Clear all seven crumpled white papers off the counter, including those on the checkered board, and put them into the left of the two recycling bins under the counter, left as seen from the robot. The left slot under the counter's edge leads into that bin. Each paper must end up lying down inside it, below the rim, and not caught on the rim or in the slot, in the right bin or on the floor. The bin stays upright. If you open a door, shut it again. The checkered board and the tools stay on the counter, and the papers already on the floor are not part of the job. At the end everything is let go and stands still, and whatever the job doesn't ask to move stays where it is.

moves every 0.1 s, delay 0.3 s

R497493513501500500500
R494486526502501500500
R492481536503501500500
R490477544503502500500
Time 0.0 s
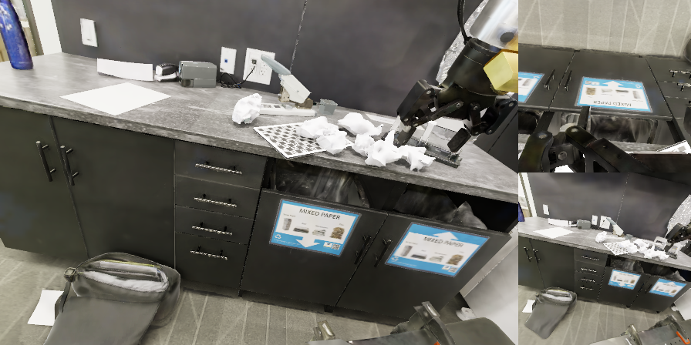C532 R580538351504597522400504501088e593450221

R488477548503502500500
R489478548503502499500
R489478549503503499500
R490477550503503499500
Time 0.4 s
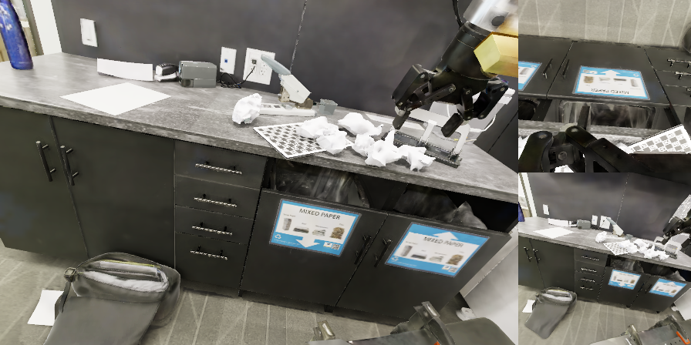C532 R578533359503597526400503501088e593448226

R492477549503503499500
R493477550503503499500
R494477550503503498500
R494477549503503498500
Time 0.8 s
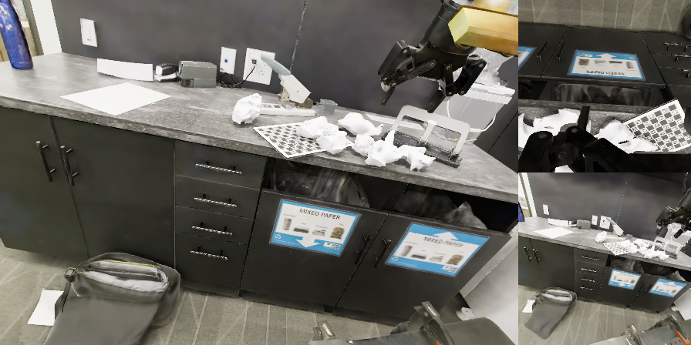C532 R574527371503596529400502503088e591443236

R494477550504503498500
R494476551504503498500
R494477549504503499500
R494476550504502499500
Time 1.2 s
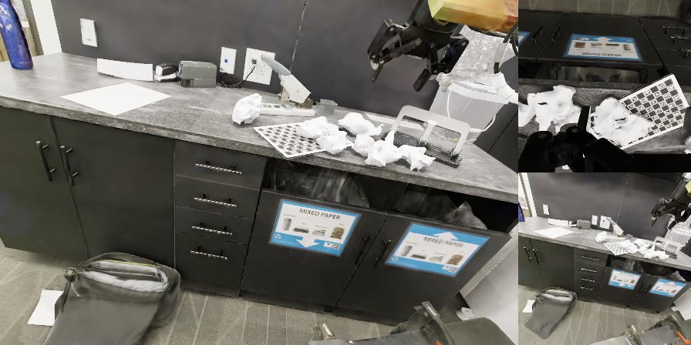C532 R571520383503595532400501504088e590441245

R494477550504502499500
R495478548504503499500
R496483538503503498500
R497485533502502498500
